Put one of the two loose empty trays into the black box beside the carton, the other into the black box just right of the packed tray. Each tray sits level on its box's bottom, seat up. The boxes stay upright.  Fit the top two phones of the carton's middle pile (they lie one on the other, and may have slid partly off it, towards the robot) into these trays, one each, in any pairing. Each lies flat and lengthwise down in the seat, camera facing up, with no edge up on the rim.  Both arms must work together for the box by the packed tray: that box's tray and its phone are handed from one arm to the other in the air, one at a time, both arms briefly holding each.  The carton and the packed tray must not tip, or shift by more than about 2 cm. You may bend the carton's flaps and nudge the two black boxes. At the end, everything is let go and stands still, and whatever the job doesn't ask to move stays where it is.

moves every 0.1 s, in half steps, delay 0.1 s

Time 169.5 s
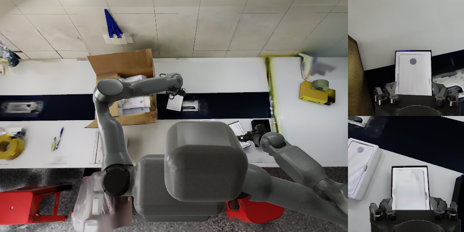C571 R610796322489593535593497536077e645670227 L507798391505596527598501481076e433684334

L500496504
L500498502
L498498502
hold
hold
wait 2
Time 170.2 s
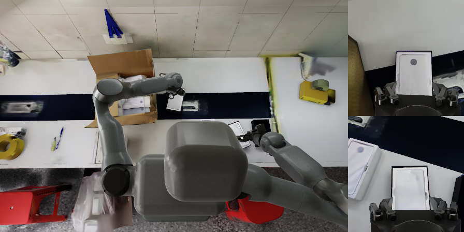C571 R610796322489593535593497536077e645670227 L506798392505596527598501481076e432684334

hold
hold
hold
hold
hold
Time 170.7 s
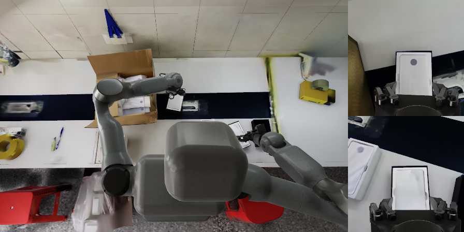C571 R610796322489593535593497536077e645670227 L506798392505596527598501481076e432684334

hold
hold
hold
hold
hold
